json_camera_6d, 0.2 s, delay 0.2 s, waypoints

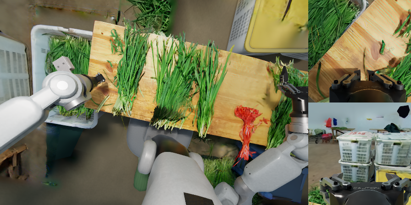R 533 -135 494, 1 -100 8, 100 0 -3, 101. L -249 -109 649, -1 -24 97, 87 -48 -11, 16. Camera 723, -1 18 -98
{"right": {"position": [0.533, -0.135, 0.494], "rotation": [-0.026, -0.081, -0.996, 1.000, 0.003, -0.027], "gripper": 0.101}, "left": {"position": [-0.249, -0.109, 0.649], "rotation": [-0.496, -0.841, -0.215, 0.868, -0.483, -0.115], "gripper": 0.016}}

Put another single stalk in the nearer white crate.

{"right": {"position": [0.533, -0.135, 0.494], "rotation": [-0.026, -0.081, -0.996, 1.000, 0.003, -0.027], "gripper": 0.101}, "left": {"position": [-0.241, -0.110, 0.649], "rotation": [-0.501, -0.838, -0.216, 0.865, -0.486, -0.123], "gripper": 0.017}}
